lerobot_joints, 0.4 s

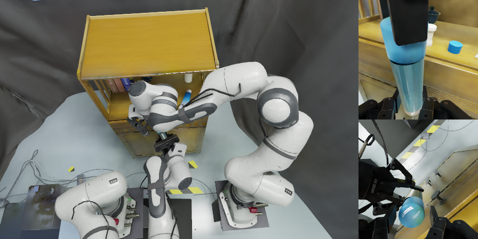R joints -33 33 89 -127 -41 114 -54, 326 71 101, 0 -10 -100, 73 68 -6, 56. L joints 21 -75 -121 -160 -33 166 -95, 331 55 -6, 87 27 -42, 34 -94 10, 34. Camera -138 -15 1081, 46 -2 -89, -8 -100 -2
{"right_j1.pos": -32.6, "right_j2.pos": 33.1, "right_j3.pos": 89.2, "right_j4.pos": -127.1, "right_j5.pos": -40.9, "right_j6.pos": 114.3, "right_j7.pos": -54.2, "right_grip.pos": 64, "left_j1.pos": 21.2, "left_j2.pos": -74.8, "left_j3.pos": -120.9, "left_j4.pos": -160.0, "left_j5.pos": -32.6, "left_j6.pos": 165.8, "left_j7.pos": -95.4, "left_grip.pos": 39}

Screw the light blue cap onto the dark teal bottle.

{"right_j1.pos": -32.8, "right_j2.pos": 33.4, "right_j3.pos": 89.4, "right_j4.pos": -127.1, "right_j5.pos": -41.0, "right_j6.pos": 114.0, "right_j7.pos": -54.2, "right_grip.pos": 59, "left_j1.pos": 21.2, "left_j2.pos": -74.8, "left_j3.pos": -120.9, "left_j4.pos": -160.0, "left_j5.pos": -32.6, "left_j6.pos": 165.8, "left_j7.pos": -95.4, "left_grip.pos": 0}
